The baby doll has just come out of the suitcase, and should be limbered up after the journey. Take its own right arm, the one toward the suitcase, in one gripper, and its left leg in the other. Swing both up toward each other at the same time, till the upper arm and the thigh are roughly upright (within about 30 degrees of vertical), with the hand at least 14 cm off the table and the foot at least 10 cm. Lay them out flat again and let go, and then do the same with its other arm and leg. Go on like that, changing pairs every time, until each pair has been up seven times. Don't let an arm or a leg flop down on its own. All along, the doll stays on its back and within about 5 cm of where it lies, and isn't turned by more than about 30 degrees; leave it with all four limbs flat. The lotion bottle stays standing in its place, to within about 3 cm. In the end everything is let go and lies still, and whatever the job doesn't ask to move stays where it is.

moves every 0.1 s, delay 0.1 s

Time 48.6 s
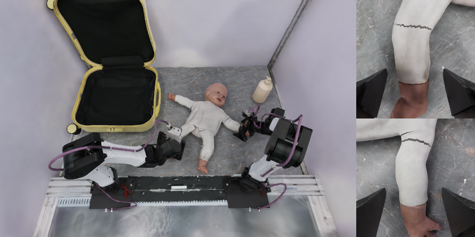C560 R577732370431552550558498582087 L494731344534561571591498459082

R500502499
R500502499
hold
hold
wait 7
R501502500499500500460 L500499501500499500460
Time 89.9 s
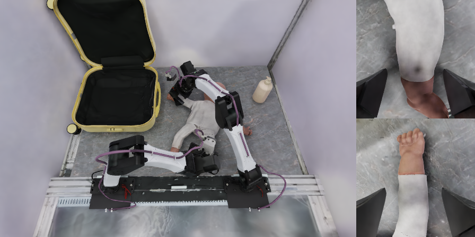C560 R500732417447583520546508588087 L529735329533569564590498456082

R496504502 L508487509506500497500
R497504501 L507488508505500497500
R500504501 L505490506503500498500
R501503501 L504492504
R502502501 L503493502
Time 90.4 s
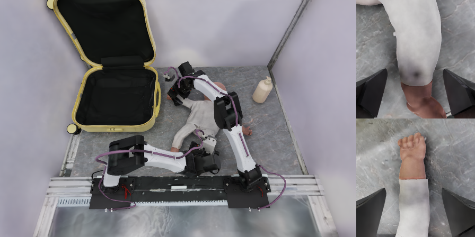C560 R499733417449583521547506588087 L530733331534566567590499456082

L504494501
L504494500
L504494500
L503495500
L501497500
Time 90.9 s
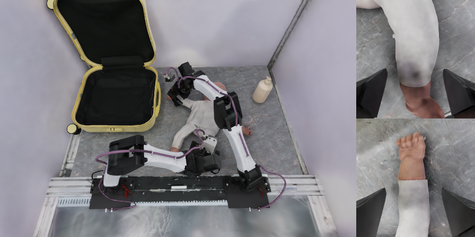C560 R499733417449583521547506588087 L531732331534566567590498456082

hold
hold
hold
hold
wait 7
L499502499
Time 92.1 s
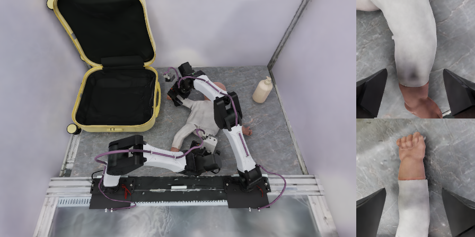C560 R499733417449583521547506588087 L531731331535565567590497456082

L499502499
L499502499
R499500499499500501460 L499502499500500501460
R499500499499500501460 L499502499500500500460
R493493505503500505460 L496504497498501502460
R487487512508499510478 L493505495495501504482
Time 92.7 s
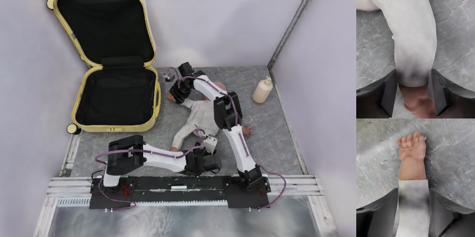C560 R499733417448583521546507588043 L531732331535565567590498456047

R485476514512499516482 L491503493492501506483
R483465516517499522485 L490501490489501507483
R485456514519498524486 L490497490488501507484
R487449513520498526486 L489496490487501507490
R490444511520498526490 L488495490487501507490
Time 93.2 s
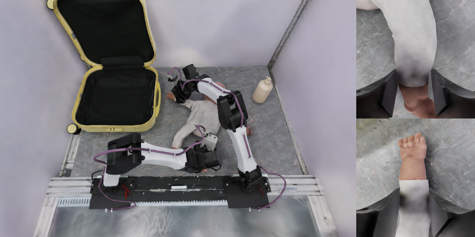C560 R499731417437573527546507589042 L531729331533572561590496456047

R491439508521498526490 L488493490488501507490
R495435506521498526490 L489491490488501507490
R499433504520499526490 L489490492488500507490
R503434503520499525490 L489487494489500507490
R507437502519500523490 L490485495490501507490
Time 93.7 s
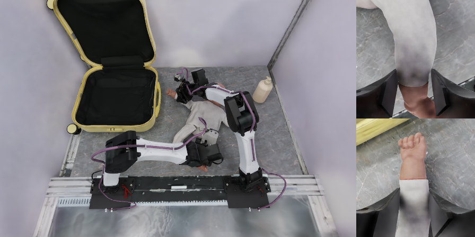C560 R499723415422552535544505590042 L530725329531580552590494456047

R509442500518500522490 L491483496491501506490
R511446499518500521490 L491481498492501506490
R513450498517500520490 L493480502493501505490
R514453497517500519490 L495478506495501505490
R515455496516500518490 L497478510496501504490
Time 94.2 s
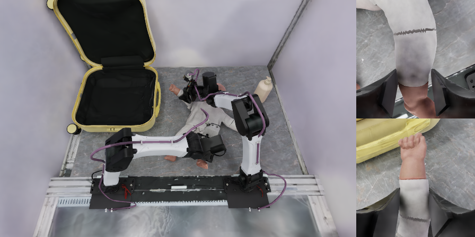C560 R504713412413527541543502590042 L530716331529585544590492457047

R516458495515500517490 L500478514498502503490
R517460495515500516490 L502482517499502503490
R518462494514500516490 L505486520500502502490
R518465493514501515490 L508490524
R518468493513502514490 L510493527
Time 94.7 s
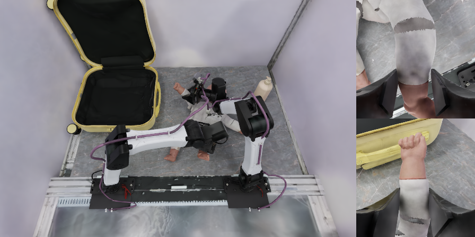C560 R508709409410511542542500591042 L531707336529586542590491457047

R518473494511502513490 L512495530502501501490
R517478495510502511490 L513498531
R515483496508502509490 L512502529503501500490
R512488498506502507490 L513504527
R509493500504503505490 L512506523503500499490
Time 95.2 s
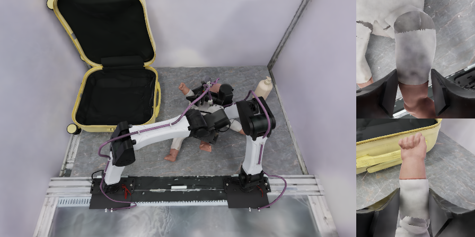C560 R513707406410499543543500590042 L533703344529586543590491458046

R508497501502503504490 L511507519
R507504503499503500490 L510507513503498499490
R506511503496503497490 L510507510503497498490
R503516504492503493490 L509508503503495497490
R501522505489503490490 L508509497503494497490
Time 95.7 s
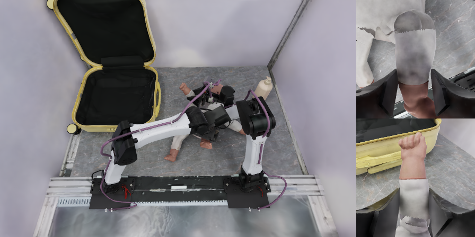C560 R514706406409499543543500591042 L533703345529586543590491458046

R499525506486503486490 L507512488504493496490
R497528506485503484490 L505515482504492496490
R496530506484504482490 L504520476502493496490
R497531505484505481490 L505523475501493496490
R498532504484505480490 L507526480502494495490
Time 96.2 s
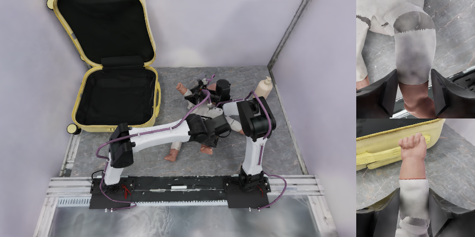C560 R509708409409513540540501592042 L532706338528584546592491462046

R500532503484505479490 L509529484504494494490
R501533501483504478490 L511530491507494494490
R501534500483504477490 L513529497510495493490
R502537500483504477490 L513525504513496493490
R501539500483503476490 L513522507514497493490
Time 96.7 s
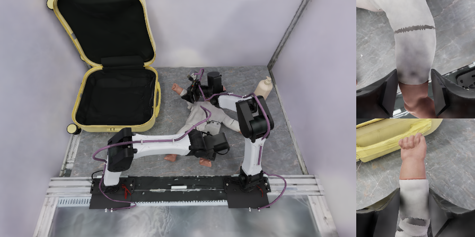C560 R505712411414534538542504591041 L532717329527584548593491464046

R503541500483503475490 L512518510516497493490
R504543498483503474490 L512516512517497493490
R507544496483503473490 L512515512517497493490
R509544494482502472490 L512514513518497493490
R512545493482502471490 L511514513517497493490
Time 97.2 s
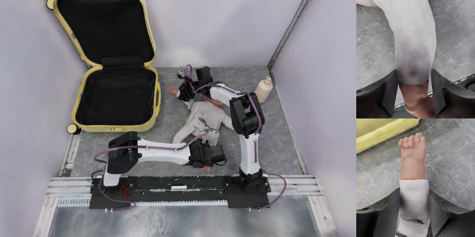C560 R500720414425559530542507590041 L531725328529576558593494463046

R513545492483502471490 L511516514517497493490
R513541492485502473490 L510517513516497494490
R513536493487501475490 L509517513514497495490
R515528493489502480490 L509514512512497495490
R514522495492501484490 L507513512510497496490
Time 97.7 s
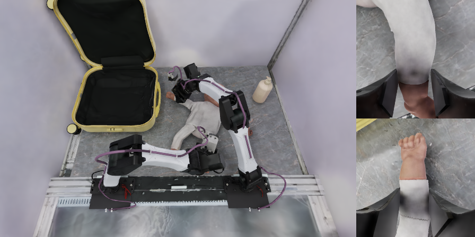C560 R498731415439576521543509590041 L532730329530570565592496462046

R511515496495501488490 L506512509508498497490
R508510498497501490490 L505513509507498498490
R508510499498501491490 L504513508507498498490
R507510502499501492490 L503514507506498499490
R505510505500501494490 L502515506505498500490
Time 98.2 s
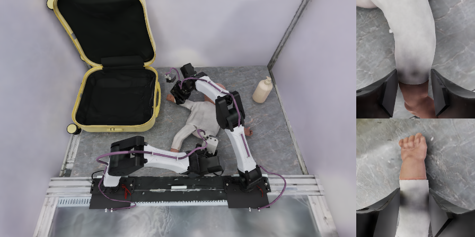C560 R499733415443580519544510589041 L532731329531567567592496461046

R503510507501501495490 L500515506505498500490
R503509506502500496490 L500515506505498501490
R503509506502500496490 L500515506504498501490
R503509506502500496490 L500514506504498501490
R503509506502500496490 L500514507504498501490
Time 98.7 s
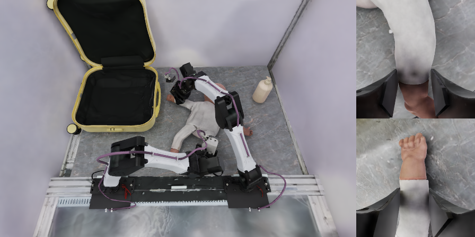C560 R499733415444581518544511589041 L532731329531567567592496461046

R503509506502500496490 L500514506504498501490
R503509506503501496490 L500514506504498501490
R503508506503500496490 L500513505503498501490
R503508505502500497490 L498512504
R503508505502500497490 L496511503
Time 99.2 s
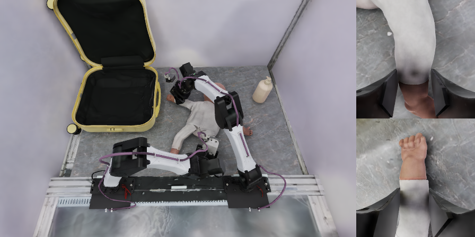C560 R499733415444581517544511589041 L533732329532564570592497461046

R503507505502500497490 L496511503
R503507504502500497490 L496511502
R503507504502500497490 L496511502
R503494504502500497540 L495497502499499502538
R503481504502500497540 L495483502499499502538
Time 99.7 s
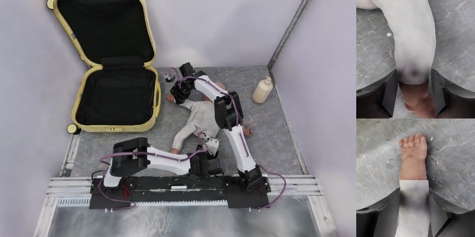C560 R499733416445582518544510589047 L533732329532564570592497461051

R505470502503501499540 L493479502499499503532
R506455497503501503510 L491476501499500504500
R513444492505501506506 L491466501499500503500
R519430489507502508500 L490458501
R516432491508501508500 L493459501
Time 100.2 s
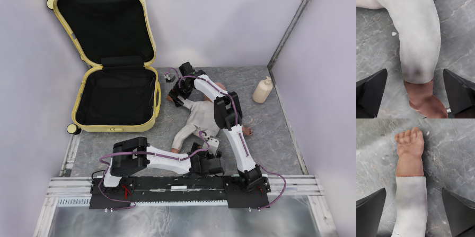C560 R503729413449584518545509589087 L531728330528565570592501462083

R518430496510502510500 L490457504
R520439494510501511500 L484461505499500498500
R527451484508501511500 L476465508
R530453481508501511500 L471468509
R529450483510501512500 L465478508
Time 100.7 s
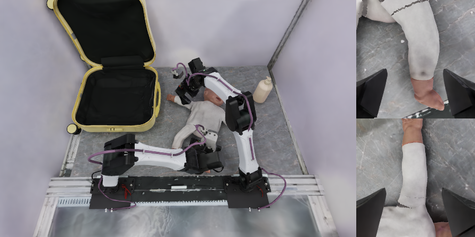C560 R514718408446581524549506587087 L527717334530563572593497464083

R527449484511501513500 L463486506498502503500
R526453481512500514500 L464491505498503504500
R528458478511500514500 L466492504497503503500
R529463476511500513500 L469491504497503501500
R530465476511500513500 L470491504497503500500
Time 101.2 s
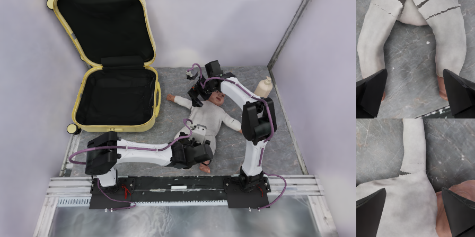C560 R526711401442575531552505585087 L515716337526564572594501465083

R519469483510499512500 L480492501497503499500
R519471481510498512500 L481493501497504499500
R520474479511498512500 L481495501497504499500
R518478478509498511500 L482497500497504500500
R522478476510498511500 L482496501497503499500
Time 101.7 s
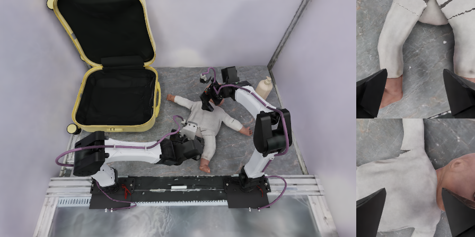C560 R539708392438569538555504584087 L506716341525564572594501466083

R522477477511497512500 L484495502497503498500
R520482476510497511500 L484497501497503498500
R523485474510497511500 L485499501498503498500
R523487473511497511500 L489501500498503497500
R523490472511497511500 L491503499498503497500
